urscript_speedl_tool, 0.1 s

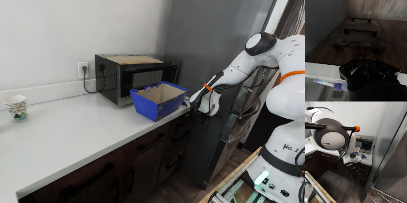R 331 574 989, -30 87 40, -69 9 -71, 0. Camera 496, 5 43 90, 99 -13 0

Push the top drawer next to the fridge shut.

speedl(in_tool([0.000, 0.000, 0.000, 0.00, 0.00, 0.00]), a=5)
rq_move(255)
